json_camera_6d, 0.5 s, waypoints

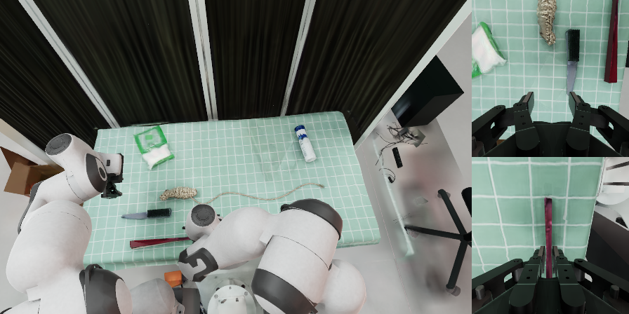R -158 309 1114, -20 44 88, 9 90 -43, 11. L -419 103 1030, 10 41 90, 10 90 -42, 49. Camera 1179, 0 -42 -91
{"right": {"position": [-0.158, 0.309, 1.114], "rotation": [0.976, 0.006, 0.216, 0.088, 0.900, -0.426], "gripper": 0.011}, "left": {"position": [-0.419, 0.103, 1.030], "rotation": [0.990, -0.133, -0.046, 0.101, 0.900, -0.424], "gripper": 0.049}}

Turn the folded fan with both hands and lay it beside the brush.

{"right": {"position": [-0.162, 0.309, 1.121], "rotation": [0.974, -0.004, 0.225, 0.100, 0.903, -0.417], "gripper": 0.000}, "left": {"position": [-0.419, 0.103, 1.030], "rotation": [0.990, -0.132, -0.046, 0.101, 0.900, -0.424], "gripper": 0.049}}
